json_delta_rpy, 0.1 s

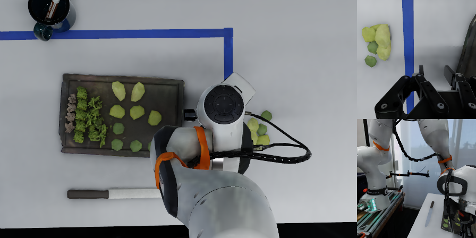R 514 -128 60, 1 -2 -100, 13 99 -1, 46. Camera 450 -32 1117, 7 -1 -100, -15 -99 0

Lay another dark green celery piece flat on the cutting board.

{"arm": {"position": {"x": -1.9, "y": -12.2, "z": 0.0}, "rotation": {"roll": 0.2, "pitch": 0.0, "yaw": -1.0}}}
